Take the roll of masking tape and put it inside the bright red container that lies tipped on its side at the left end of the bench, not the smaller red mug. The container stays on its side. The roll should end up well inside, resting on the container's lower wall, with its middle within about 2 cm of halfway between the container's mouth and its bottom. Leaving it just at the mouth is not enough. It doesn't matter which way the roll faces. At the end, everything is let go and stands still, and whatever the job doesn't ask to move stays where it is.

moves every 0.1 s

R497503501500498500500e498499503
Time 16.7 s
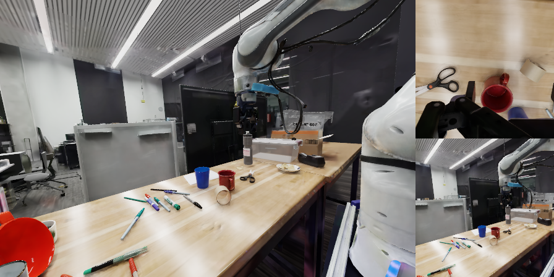C506 R541514385506600500423505437088e616429297

R490511503500491499500e492496511
R479523506499482497500e483492522
R466539508499471496500e472488535
R456554508498463494500e460487547
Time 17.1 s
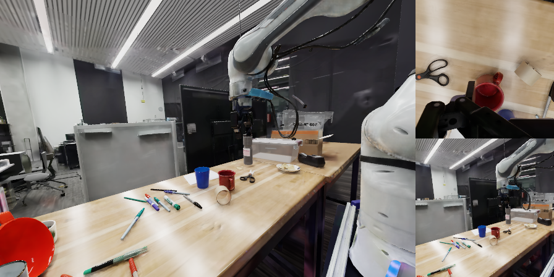C506 R536520386507600501436505424088e613428302

R449566506498456493500e449488554
R446573502497452492500e440492556
R446576497496450492500e436497554
R450574493496452493500e435503549
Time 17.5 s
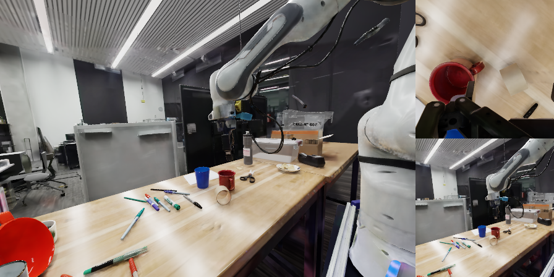C506 R521541384513599502478505403088e598425316

R456568491496456494500e440507542
R465556492496463496500e450509532
R475538495497474497500e464508522
R485520500499484499500e479505512
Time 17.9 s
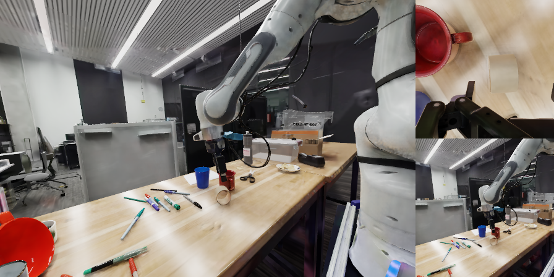C506 R512559380517598502512500401088e584427325

R491506504500491500500
R495499505501495500500
R497496504501497501500
R498497504
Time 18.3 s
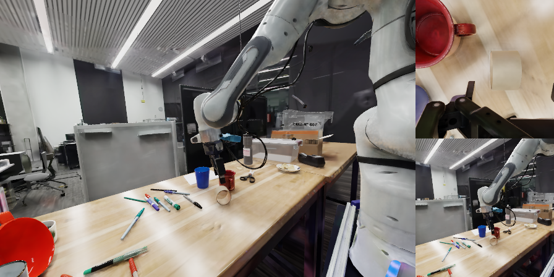C506 R511560380517598503516500401088e582428326

R499498503
R499498502
R500499502
hold
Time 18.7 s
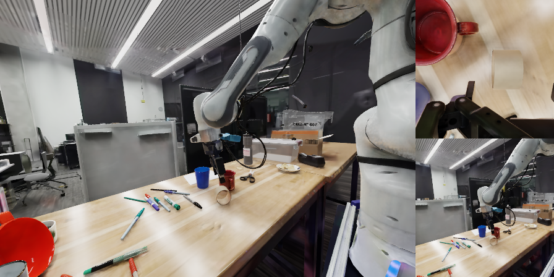C506 R511559381517598503518500402088e582428326

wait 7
R501507498
R501515497
R502524497
R503532497501500499500
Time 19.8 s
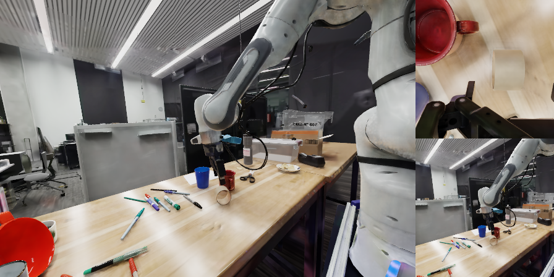C506 R511562381516599504519501402088e581428327

R503531498
R503528499
R502522499
R501516500
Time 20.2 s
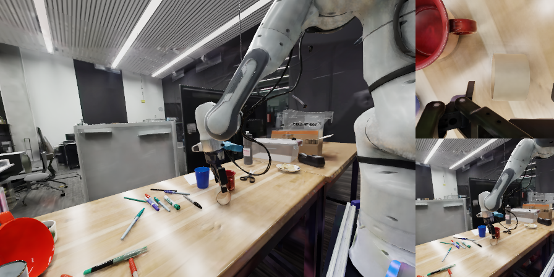C506 R512569380517599505520501402088e578429329

R501512500
R500510500
R500508500
R500507500
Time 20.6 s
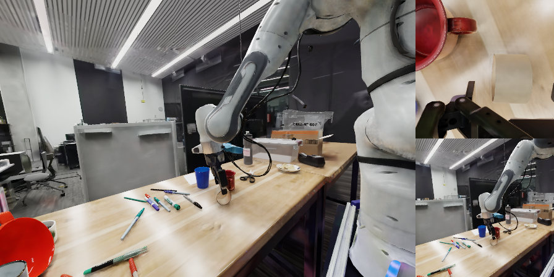C506 R512570380517599505520501402088e577430330

R501506500500502500460
R501505500500502500460
R501504500500502500460
R500503500500502500460
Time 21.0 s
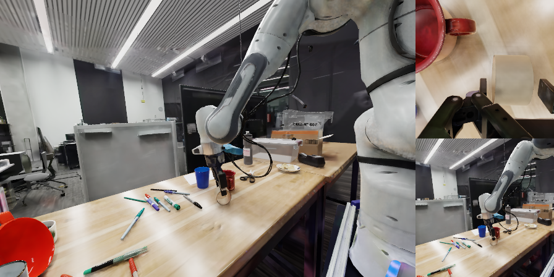C506 R512572380517599504519501402058e576430330

R500502500500501500460
R500500500500500500460
R500499500500500500460
R500499500500500500460
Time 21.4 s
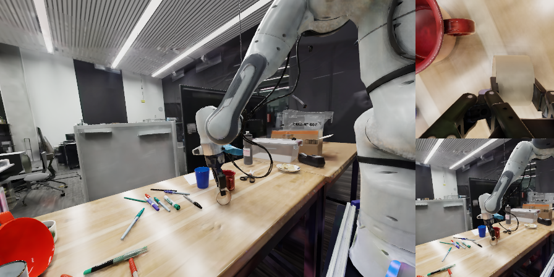C506 R512572380517599504518501402041e576430331

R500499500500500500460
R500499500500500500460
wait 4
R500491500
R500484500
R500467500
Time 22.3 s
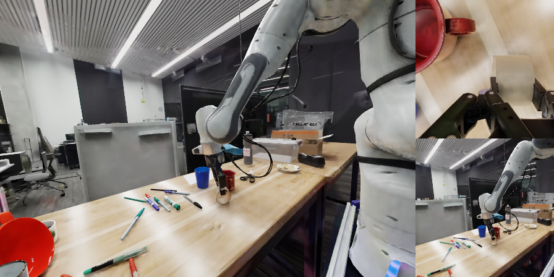C506 R512571380516599505518502402041e577430330

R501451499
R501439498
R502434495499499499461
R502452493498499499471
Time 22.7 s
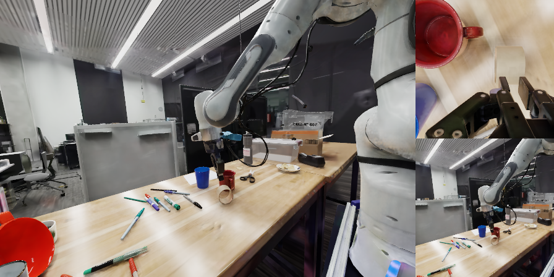C506 R511556382517598507517504402016e584427325

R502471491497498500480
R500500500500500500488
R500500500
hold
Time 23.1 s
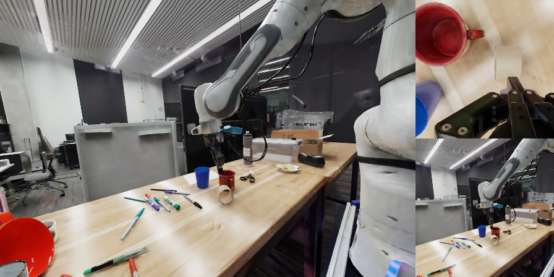C506 R512552382516598508517505402000e587426323

hold
hold
hold
R500503500500500500540
R500507499499500500540
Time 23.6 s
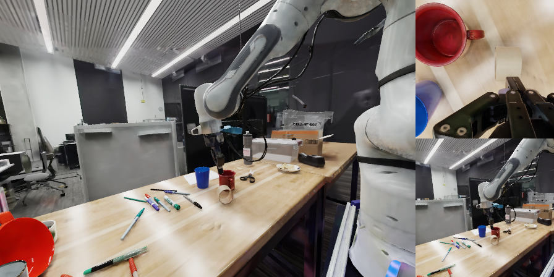C506 R512552382517598508517505402008e587427323

R501514498499500500540
R501521497498500500540
R501528497498500500540
R502532496497500500540
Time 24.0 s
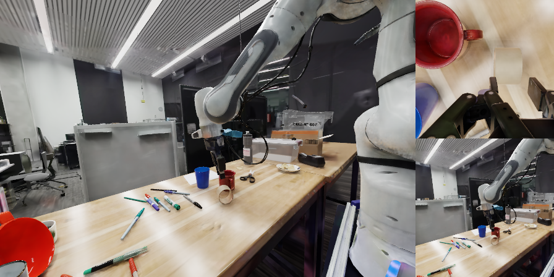C506 R512556382517598507517504402046e585427325

R502534496497500500530
R502534496497500500520
R503532497498500501511
R503529498
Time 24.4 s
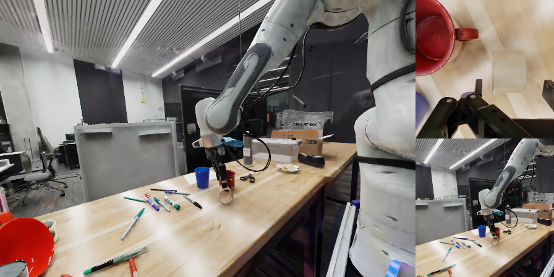C506 R513565381518598505517502402072e580429328

R503524499
R503520500
R503515500
R502512500
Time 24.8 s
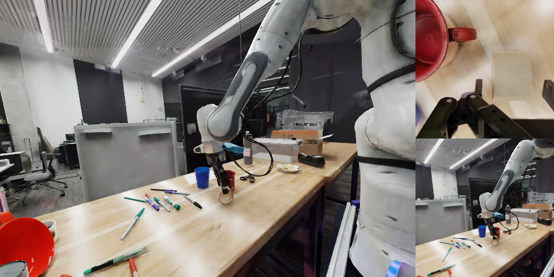C506 R514571381517598504517501402072e577430330

R502509500
R502507500
R502505500
R502504500
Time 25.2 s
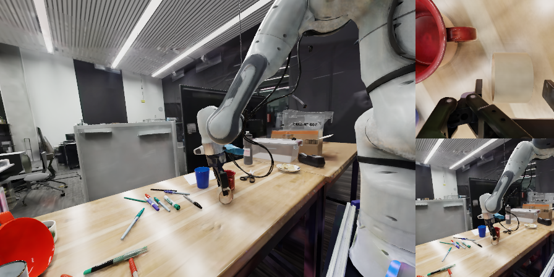C506 R514572381517598504517501402072e577430331

R502503500
R502503500
R502503500500500500460
R501502500500500500460
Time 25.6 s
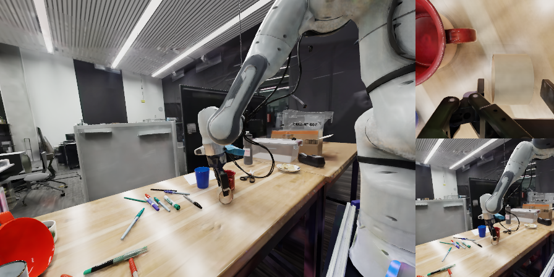C506 R514573381517599504517501401063e577430331

R500501500500500500460
R500500500500499500460
R500500500500499500460
R500500500500499500460
